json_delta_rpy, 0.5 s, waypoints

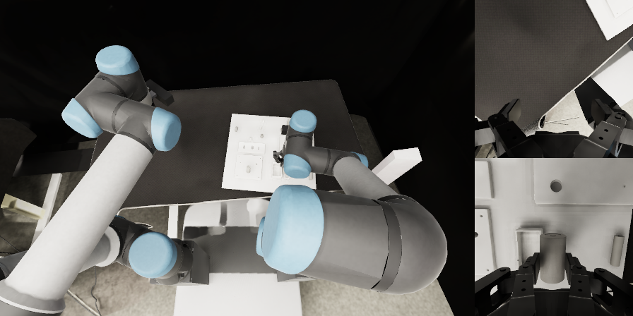R 334 -195 76, 0 0 -100, -14 -99 0, 30. L 331 257 312, -2 3 -100, -67 -74 -1, 85. Camera -96 3 949, 47 0 -88, -4 -100 -2

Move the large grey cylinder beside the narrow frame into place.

{"right": {"position": {"x": 2.3, "y": 36.2, "z": -4.1}, "rotation": {"roll": -0.1, "pitch": 0.5, "yaw": 0.4}, "grip": 0.00}}
